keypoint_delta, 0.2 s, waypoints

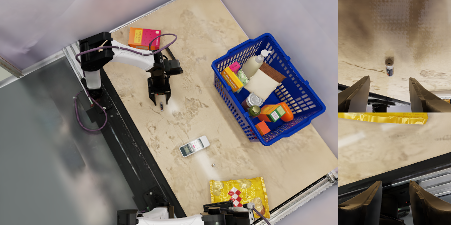R 150 1019 -127, 25 97 4, 18 -1 -98, 33. L -45 1153 343, 3 95 -32, 99 1 13, 44. Camera 1184, -1 97 24, 100 1 0

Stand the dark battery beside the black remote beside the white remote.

R500501501499499504501499495 L501517503505497491495497491
